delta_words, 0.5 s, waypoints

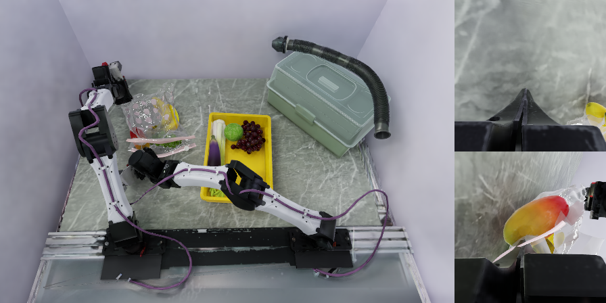R -298 895 529, -60 49 64, -37 -87 32, 0. L -395 897 793, 10 67 74, 96 -27 10, 0. Camera 942, 1 86 51, 100 -1 0

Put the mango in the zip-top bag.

R right 1 up 1 near 6 tipaway 0 L right 2 down 9 near 3 tipnear 2
